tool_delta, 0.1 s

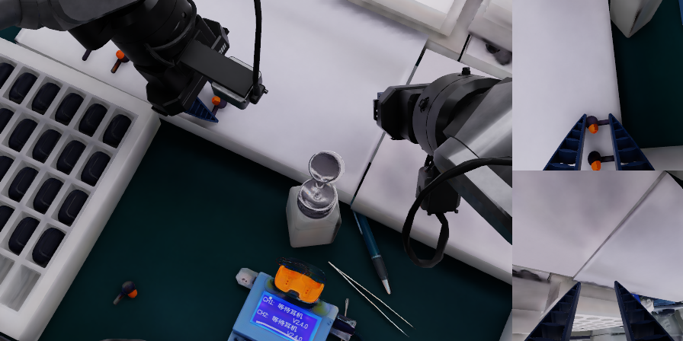R 180 747 353, -7 85 52, -99 -3 -10, 44. L -50 803 365, 39 91 -14, -51 8 -86, 28. Camera 861, 0 95 33, 100 0 0

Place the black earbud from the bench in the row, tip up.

R500500500500500500501 L500500500500500500495
